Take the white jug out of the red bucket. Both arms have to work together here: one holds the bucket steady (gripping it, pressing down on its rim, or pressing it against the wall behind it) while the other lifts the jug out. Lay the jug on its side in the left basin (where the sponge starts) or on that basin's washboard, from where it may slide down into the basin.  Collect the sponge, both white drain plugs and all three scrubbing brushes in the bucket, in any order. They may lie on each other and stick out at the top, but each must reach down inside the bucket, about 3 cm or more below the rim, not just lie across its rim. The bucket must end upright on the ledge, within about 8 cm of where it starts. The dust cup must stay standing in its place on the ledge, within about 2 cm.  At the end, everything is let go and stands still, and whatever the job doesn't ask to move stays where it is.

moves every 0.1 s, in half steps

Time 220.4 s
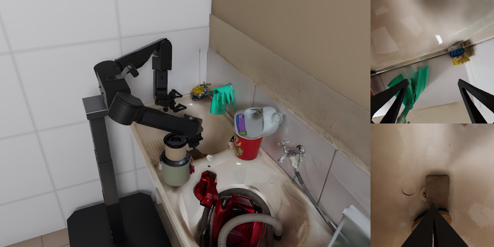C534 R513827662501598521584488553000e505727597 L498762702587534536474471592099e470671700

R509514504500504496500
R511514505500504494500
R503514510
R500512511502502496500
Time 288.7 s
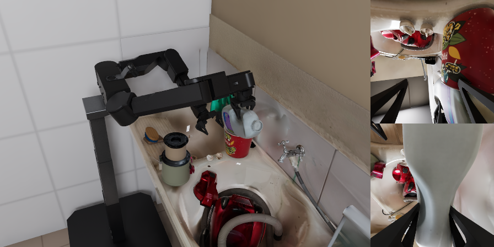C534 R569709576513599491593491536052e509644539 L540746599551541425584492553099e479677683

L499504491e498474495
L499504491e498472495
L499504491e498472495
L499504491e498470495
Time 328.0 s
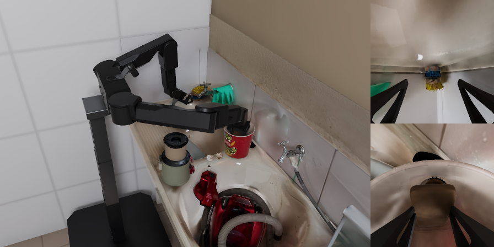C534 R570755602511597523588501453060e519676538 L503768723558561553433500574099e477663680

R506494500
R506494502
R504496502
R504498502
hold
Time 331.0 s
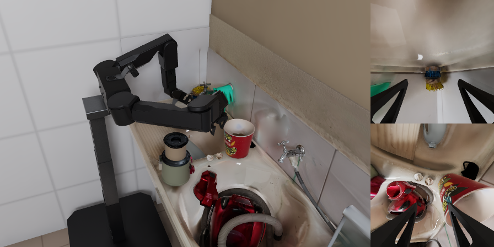C534 R539742589514599504569487571063e512667523 L503768723558561553433500574099e477663680

R453608479490438520500
R456612482491438522500
R454612486491438522500
R460568503500466515500
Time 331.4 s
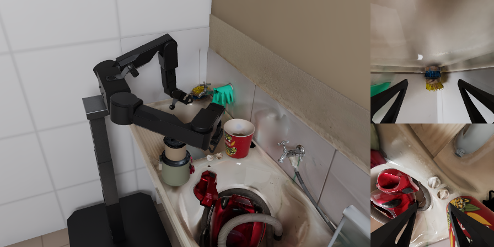C534 R534763582502600497536502593063e515686522 L503768723558561553433500574099e477663680

R459522520504488510500e502512505
R491498507e502486505
hold
R499504497
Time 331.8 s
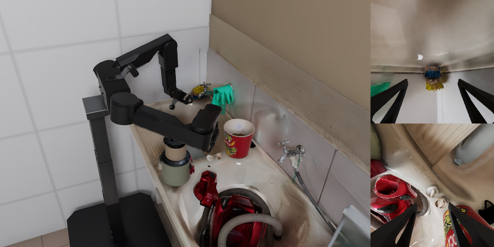C534 R531764584500600500532500595063e515687523 L503768723558561553433500574099e477663680

R496504498
R496504498
R496502498
hold
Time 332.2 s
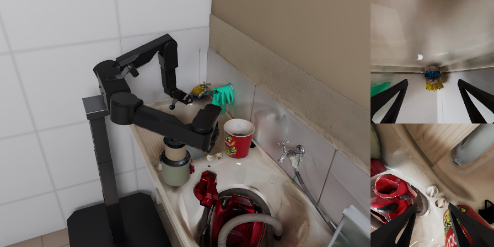C534 R532764584500600499532500595063e515688523 L503768723558561553433500574099e477663680

hold
R501530498
R502558496
R492576493498500504500
R490578492e509508521
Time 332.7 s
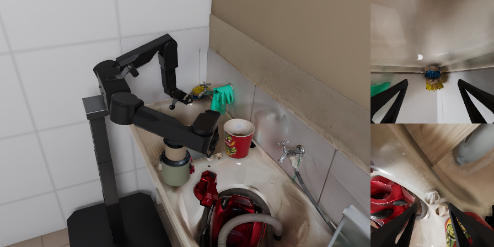C534 R532774584501600501531499595063e515691524 L503768723558561553433500574099e477663680

R496554494e509492521
R502528490
R512502503
R510496506
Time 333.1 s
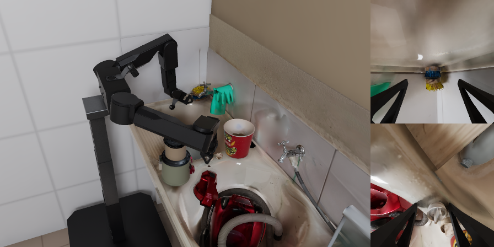C534 R530781582499600499532502595063e516691526 L503768723558561553433500574099e477663680

R509494506503500499460
R509494506503500499460
R507496503501500498460
R506498500501500498465
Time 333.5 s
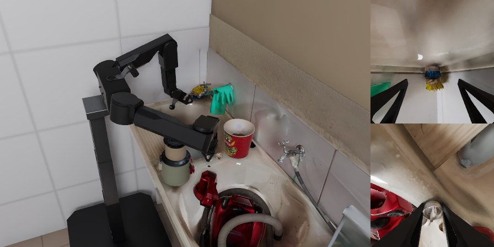C534 R531780583499600500531501595036e516691526 L503768723558561553433500574099e477663680

R506498502501500498465
R504498502500500500465
hold
hold
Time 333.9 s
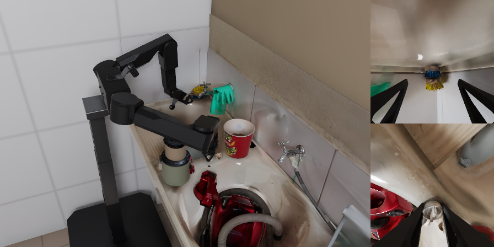C534 R531780583499600500531500595036e516690526 L503768723558561553433500574099e477663680

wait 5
R499462502
R498426504499500497490
R506408511503514493490
R508410518507528494490e493440491
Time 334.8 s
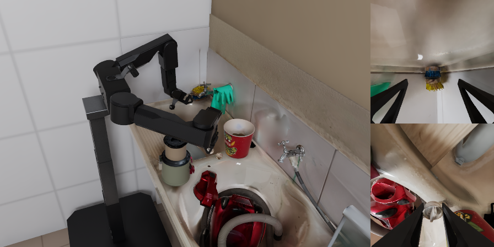C534 R530767586500600500537500593036e516684526 L503768723558561553433500574099e477663680

R521420511506548491490e491422496
R539420499500564485490
R538428498500568485490
R526430495500566489490
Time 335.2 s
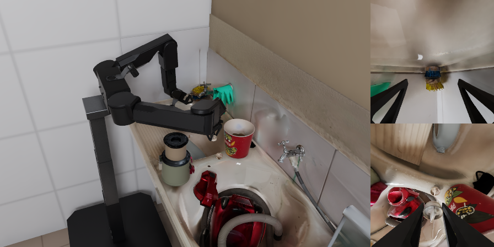C534 R536750591509600501575492566036e514669526 L503768723558561553433500574099e477663680

R527430502502562490490
R525432508505562493490
R543446517510554502490
R561456525515546506490e505498513
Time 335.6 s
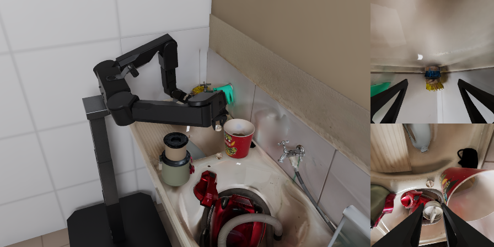C534 R543736593511599502595489528036e512661527 L503768723558561553433500574099e477663680

R603472529519548512490e517514533
R617480541527542518490
R609518529521540517490
R593540516518536514490
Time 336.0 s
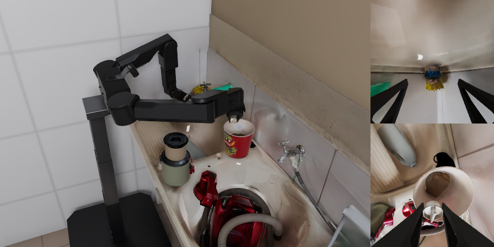C534 R563732601504599516600496500036e516664536 L503768723558561553433500574099e477663680

R553576502511524509490
R526598495507518505490
R502610494505512504490
R500614496505512504490
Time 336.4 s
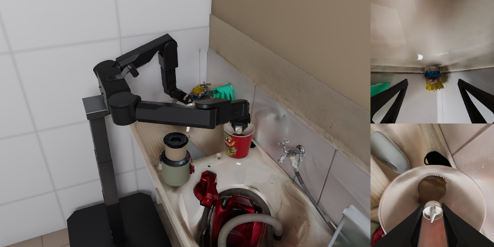C534 R570749601505597522599497488036e519672539 L503768723558561553433500574099e477663680

R496572494502508505490
R495532496
R497506501
R497504501
R497506501
R497504501
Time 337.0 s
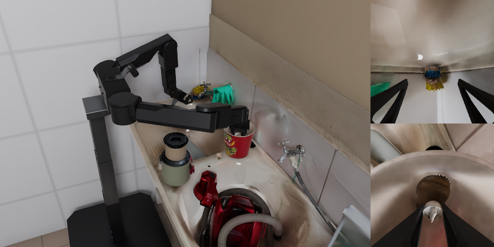C534 R569755601504597522599499486036e520677540 L503768723558561553433500574099e477663680

R497504501
R497504501
R498504499
R498504499
R498506499
R498506499
R498504499
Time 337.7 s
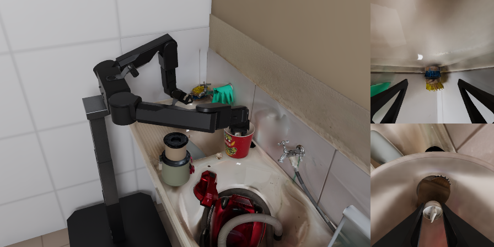C534 R569755601504597523599499486036e520677540 L503768723558561553433500574099e477663680

hold
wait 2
R500500500500500500521
R500500500500500500521
R500500500500500500519
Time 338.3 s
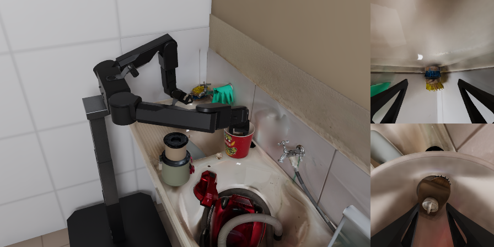C534 R569755601504597523599499486054e520677540 L503768723558561553433500574099e477663680

hold
hold
hold
hold
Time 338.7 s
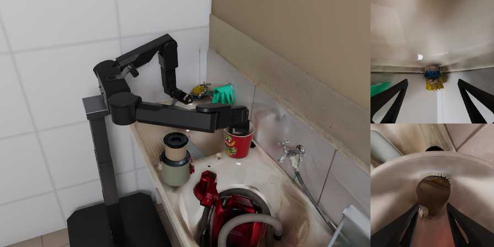C534 R569755601504597523599499486056e520676540 L503768723558561553433500574099e477663680

R499448497497500501500
R497396497
R503358503499496493500
R498352506499492491500
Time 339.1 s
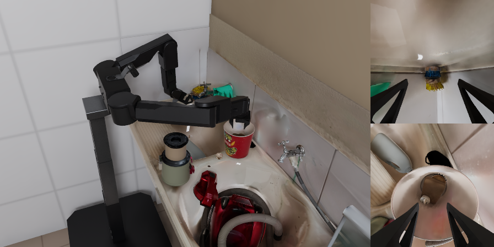C534 R569742601503598518599500486056e519670539 L503768723558561553433500574099e477663680

R468410494495472485500
R444458488493454475500
R419488487492444477500
R411496490491436475500
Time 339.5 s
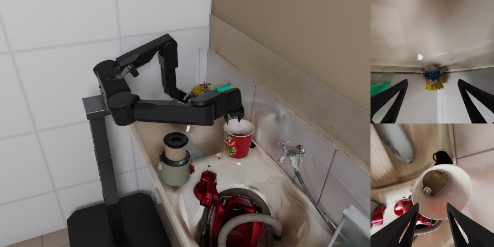C534 R559732598514598514597484519056e514663530 L503768723558561553433500574099e477663680

R408496493492436473500
R405492496492436473500
R412498494490434477506
R422506494489432478506e488522461
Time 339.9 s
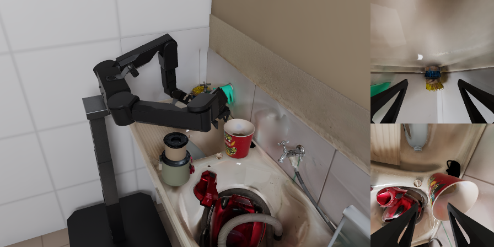C534 R544734596527595514573470562060e511665522 L503768723558561553433500574099e477663680

R444524490488436487500e496534472
R454548486487438495500
R478566480480438501500
R490570483481438505500
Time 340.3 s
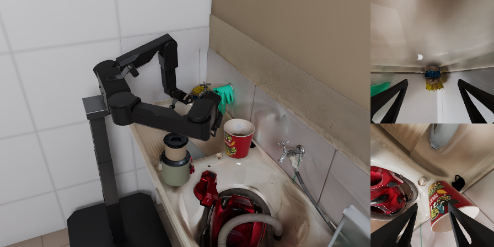C534 R540744591525596513534478591061e512672520 L503768723558561553433500574099e477663680

R502576486480440507500
R490580492478438511500e516480541
R491584485473434508500e519456560
R507574473469434502500
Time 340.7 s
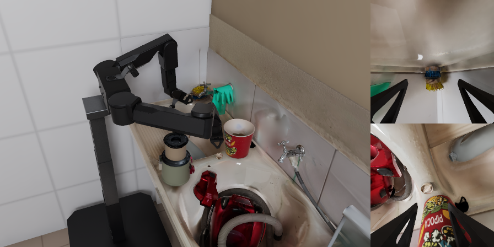C534 R541762589515599509488493599061e515673527 L503768723558561553433500574099e477663680

R506540479481468503500
R509508484491496501500
R512488498
R510486502
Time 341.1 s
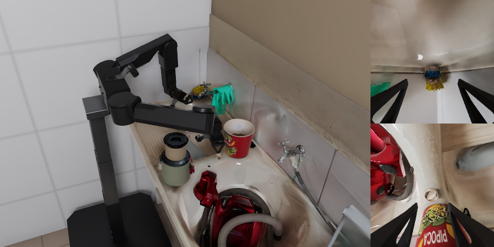C534 R541766587512599503480499598061e517672531 L503768723558561553433500574099e477663680

R510486502
R508486501
R506490500
R502496501
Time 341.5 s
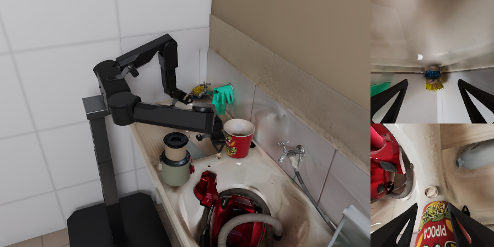C534 R542765587513599504480499598061e516671531 L503768723558561553433500574099e477663680

hold
hold
R505526498499500497500
R510552497
R507576494498500499500
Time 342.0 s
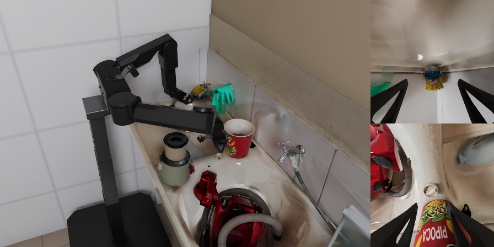C534 R545768588516599505480498598061e517674531 L503768723558561553433500574099e477663680

R501586492e510570506
R497564490e506560500
R494542498
R498518499
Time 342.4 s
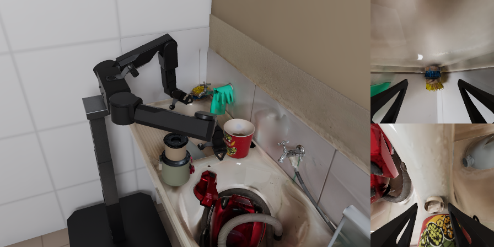C534 R546778586516599503480500598061e518682532 L503768723558561553433500574099e477663680

R498512499
R494512500499500502460
R494512500499500502460
R491512501499500502460
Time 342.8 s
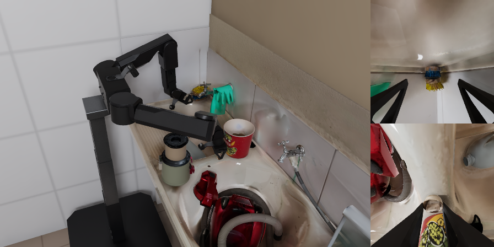C534 R546778586516599503480500598037e518682532 L503768723558561553433500574099e477663680

R491512501499500502464
R491512501499498502464
R491512501499498502464
R493508501
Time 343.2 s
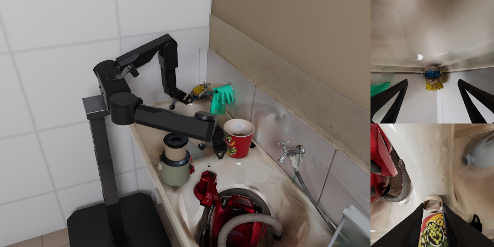C534 R546778587517599504480500598037e518682532 L503768723558561553433500574099e477663680

R492508499
R492508499
R492508499
R492508499
R492508499
R492508499
R492508499
R492508499499500502518
R492508499499500502518
R494508500499500502516
hold
